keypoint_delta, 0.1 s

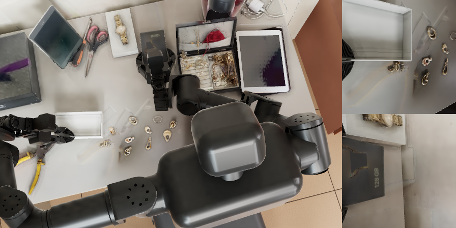R -59 1441 622, -13 47 87, 99 -1 15, 86. L -345 1442 309, 61 79 1, 3 -1 -100, 2. Camera 1497, 0 97 26, 100 0 0

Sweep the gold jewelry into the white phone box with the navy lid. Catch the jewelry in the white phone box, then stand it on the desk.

R500465502539498506459499494 L513498475501500510501500501
